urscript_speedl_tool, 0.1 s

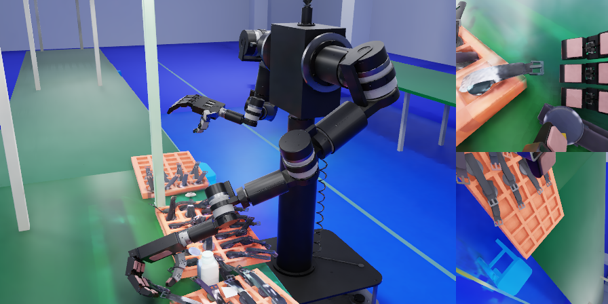R -177 676 2221, -86 38 -33, -36 0 93, 117, tips -38 84 167, 68 210 227, 65 238 202, 65 257 170. L -213 918 1237, -20 94 29, 66 -9 74, 44, tips -21 -98 158, -29 -143 159, -35 -164 134, -35 -181 106. Camera 945, 0 34 94, 100 0 0

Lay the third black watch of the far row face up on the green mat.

speedl(in_tool([0.000, 0.000, 0.000, 0.00, 0.00, 0.00]), a=5) # right
rq_move(0) # right
set_thumb([0.000, 0.000, 0.000]) # right
set_index([0.000, 0.000, 0.000]) # right
set_middle([0.000, 0.000, 0.000]) # right
set_ring([0.000, 0.000, 0.000]) # right
speedl(in_tool([0.002, 0.004, -0.010, 0.00, 0.00, 0.00]), a=5) # left
rq_move(152) # left
set_thumb([0.000, 0.000, 0.000]) # left
set_index([0.011, -0.022, 0.017]) # left
set_middle([0.012, -0.024, 0.017]) # left
set_ring([0.012, -0.025, 0.016]) # left
